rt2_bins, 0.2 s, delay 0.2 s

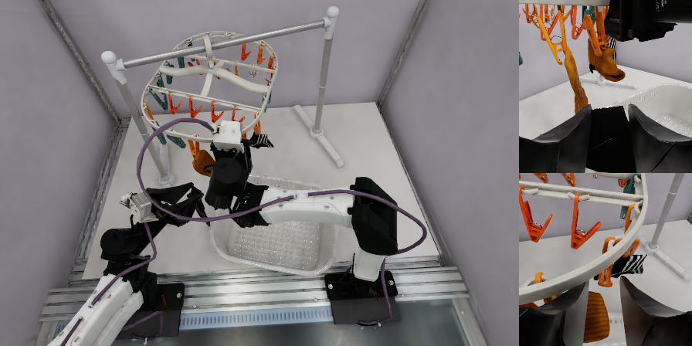R 296 14 331, 97 -24 -1, -24 -97 2, 28. L 203 146 265, 61 -71 37, -76 -65 1, 38. Camera -174 -26 881, 56 -1 -83, -5 -100 -3

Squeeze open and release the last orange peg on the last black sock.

0 116 122 129 127 122 157 129 128 128 128 128 128 128 255
